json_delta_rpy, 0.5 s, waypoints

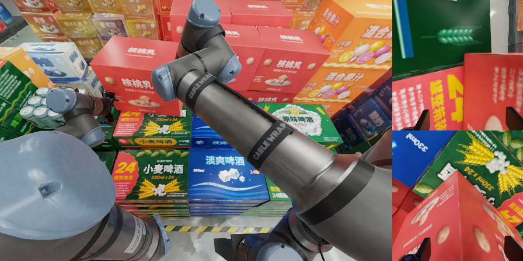R 622 39 1249, 33 29 -90, -63 78 2, 85. L 616 352 1086, 60 -7 -80, 80 -9 60, 87. Camera 90 -10 1671, 56 -4 -83, -4 -100 2

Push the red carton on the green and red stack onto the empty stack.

{"right": {"position": {"x": -23.7, "y": 18.9, "z": -20.3}, "rotation": {"roll": -14.6, "pitch": -8.0, "yaw": 21.0}, "grip": 1.00}, "left": {"position": {"x": 6.9, "y": 6.4, "z": 0.7}, "rotation": {"roll": 0.0, "pitch": 0.1, "yaw": -0.8}, "grip": 1.00}}
